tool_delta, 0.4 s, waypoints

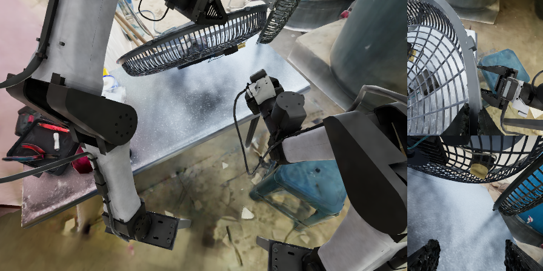R 124 432 394, -19 7 98, 86 -46 20, 53. L 15 231 397, 72 67 18, 43 -23 -87, 8. Camera 557, -9 89 44, 99 10 0

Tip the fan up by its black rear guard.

R500500500500500500499 L512501500499505504492
